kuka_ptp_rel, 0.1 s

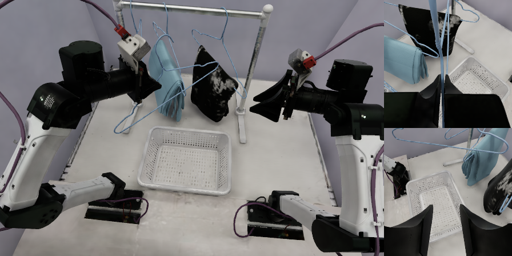R joints 4 60 88 -56 -65 -21, 190 -142 423, 31 93 -20, 94 -33 -8, 40. L joints -29 57 91 -49 15 3, 216 135 437, 69 -68 -27, -70 -71 1, 4. Camera -191 10 846, 55 3 -83, 9 -100 2

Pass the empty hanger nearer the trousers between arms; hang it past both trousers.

R: PTP_REL {A1 0.93, A2 0.88, A3 0.94, A4 1.26, A5 -0.13, A6 0.51}
R: GRIP(38.6)
L: PTP_REL {A1 1.99, A2 0.95, A3 -0.43, A4 0.20, A5 5.34, A6 1.93}
L: GRIP(0.0)
